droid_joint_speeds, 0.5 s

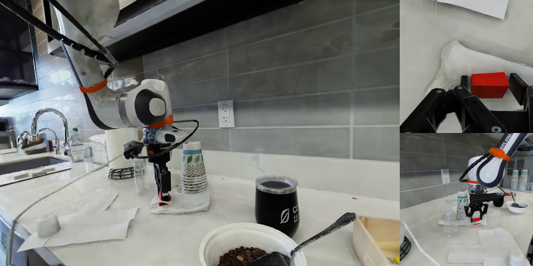R joints 1 9 20 -141 -5 149 48, 448 182 27, 0 0 -100, 40 92 0, 52. Camera 130 -317 268, 70 71 -9, 71 -71 -6

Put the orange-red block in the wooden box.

[0.00, 0.00, 0.00, 0.00, 0.00, 0.00, 0.00, 1.00]
